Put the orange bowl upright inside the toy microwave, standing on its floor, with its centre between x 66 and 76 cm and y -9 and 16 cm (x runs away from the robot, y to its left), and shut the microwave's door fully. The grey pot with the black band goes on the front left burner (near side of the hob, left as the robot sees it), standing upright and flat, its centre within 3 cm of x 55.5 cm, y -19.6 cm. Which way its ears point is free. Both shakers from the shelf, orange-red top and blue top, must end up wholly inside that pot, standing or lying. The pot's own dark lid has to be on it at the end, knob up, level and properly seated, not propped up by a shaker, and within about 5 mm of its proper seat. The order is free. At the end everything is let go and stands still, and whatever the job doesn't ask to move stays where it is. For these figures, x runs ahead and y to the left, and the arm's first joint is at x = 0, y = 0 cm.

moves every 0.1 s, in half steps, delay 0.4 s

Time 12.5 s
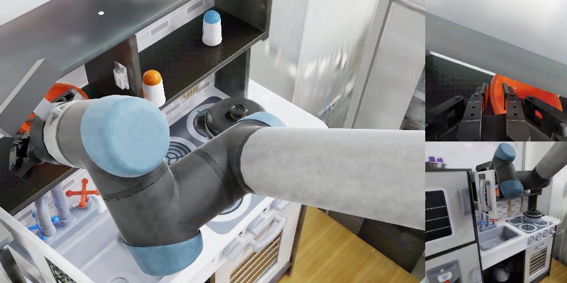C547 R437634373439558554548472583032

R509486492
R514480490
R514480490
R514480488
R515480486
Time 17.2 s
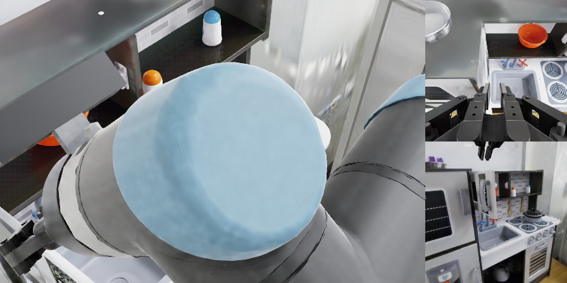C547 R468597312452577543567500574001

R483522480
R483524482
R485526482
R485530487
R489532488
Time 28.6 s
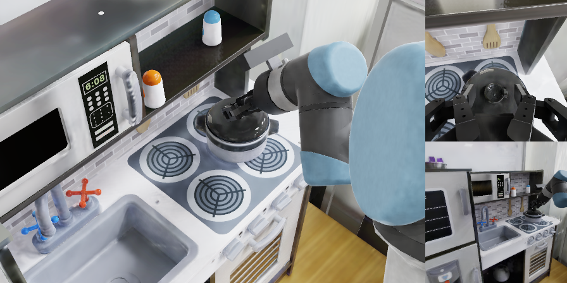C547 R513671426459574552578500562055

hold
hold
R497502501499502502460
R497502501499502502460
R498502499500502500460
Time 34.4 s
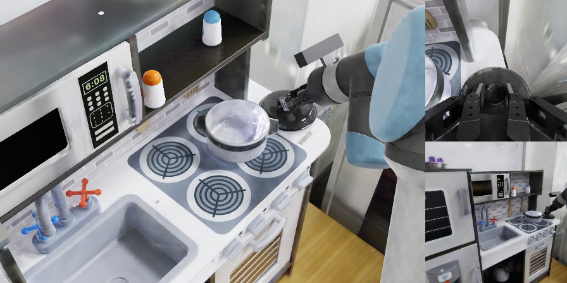C547 R539686446459575552579500562029

hold
hold
R501490498
R503480497
R503472497
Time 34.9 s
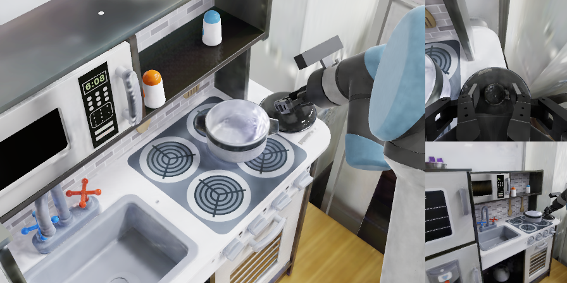C547 R539687446459575552579500562045

R503470497
R503470497
R503468497
R503478499
R503488499
R502496501
R500496500
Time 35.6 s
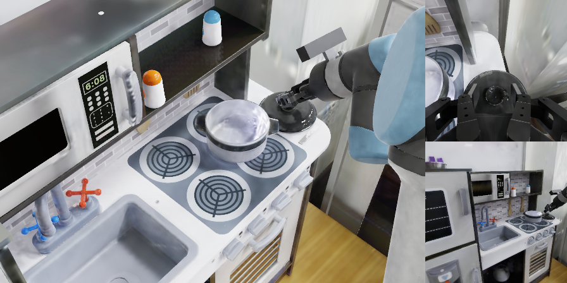C547 R540681445459575552579500562045

R500494500
R500494500
hold
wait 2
R471482472
R421452418
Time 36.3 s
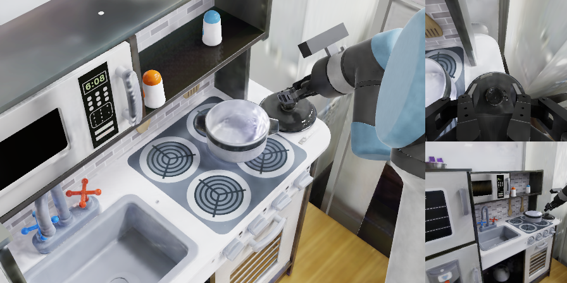C547 R540679445459575552579500562045

R404440393
R437460429
R482486477
hold
hold
hold
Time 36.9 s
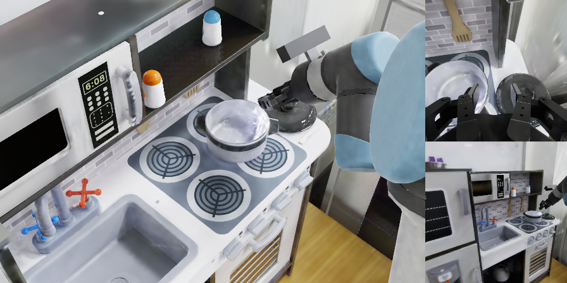C547 R527671431459575552579500562045

hold
R497510503500500500491
R494520506500500500491
R493528510500500500491
R493528510
R493526510
R491526508
R493526510
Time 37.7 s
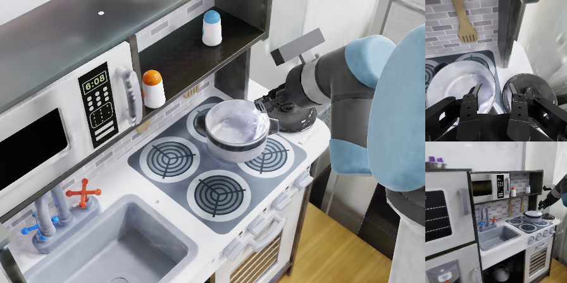C547 R527674432459574552579500562036

R493528510
R493526510
R491526508
R494518506
R496516507
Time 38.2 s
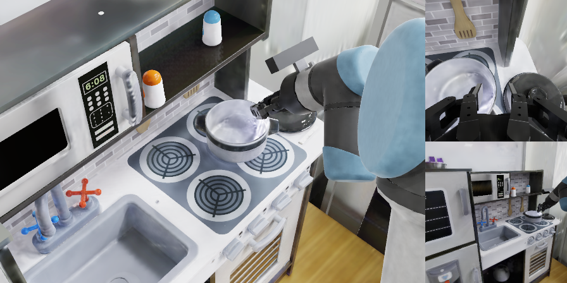C547 R525679434459574552579500562036

R496514507
R496514505
R496512505
R497508503
R497508503
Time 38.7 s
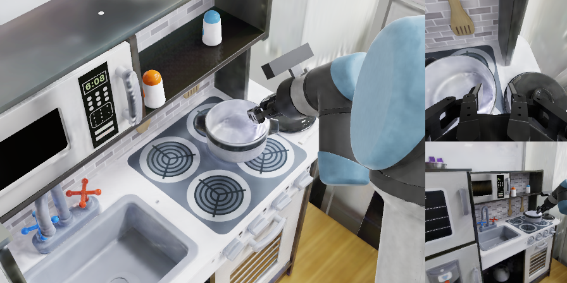C547 R524683435459574552579500562036

R497504501
R499504502
R499504502500500500464
R499504502500500500464
R500502500500500500466
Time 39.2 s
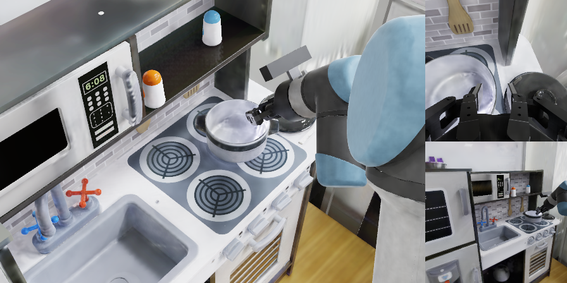C547 R524685436459574552579500562036

R500500500500500500481
R500500500500500500492
R500500500500500500492
R500500500500500500492
hold
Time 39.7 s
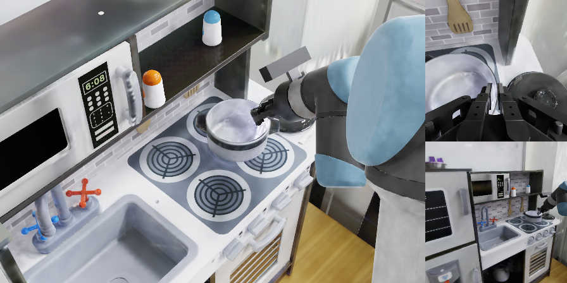C547 R524685436459574552579500562009

R500492500
R500484500
R500476500
R500474500
R500472500
R499472502
R499480502
R499488502
R500494500
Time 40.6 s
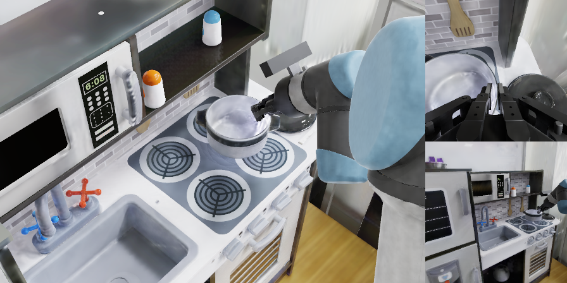C547 R524681435459575552579500562009

R500494500
R500496500
hold
hold
hold
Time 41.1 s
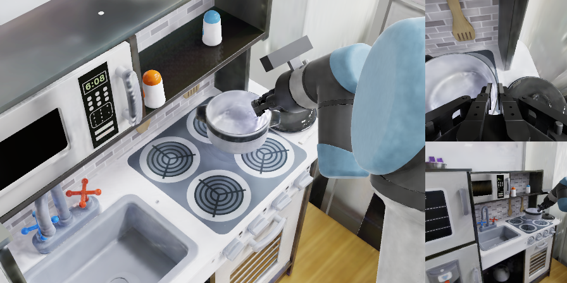C547 R524679436459575552579500562009

R494500481
R477500436
R458500377501500498492
R451500339
R459500340501500496492
R474500384
R489500444
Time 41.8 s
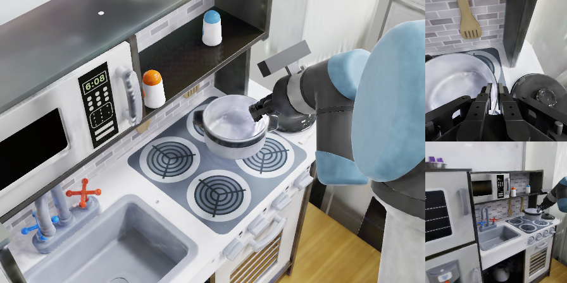C547 R520679426459575552579500562009

R496500486
hold
hold
hold
hold
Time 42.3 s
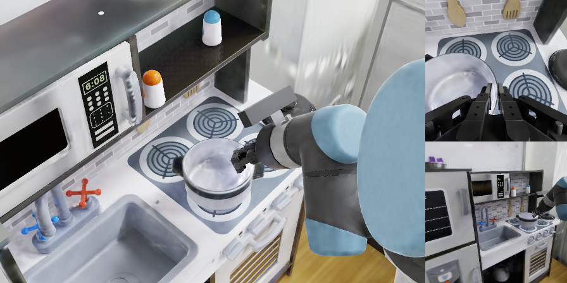C547 R514679403460575553579498562009

R500512500
R500524500
R501528498
R501522498
R501514498
R501512498
R501510498501500498526
R501510498501500498526
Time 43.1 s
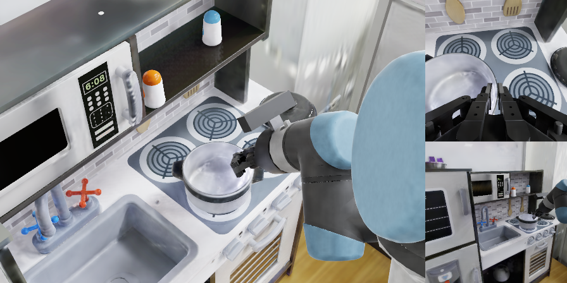C547 R514682403460575553579498562009

R501508498500500500526
R501508498498500499514
R501506498
R501506498
R503494497
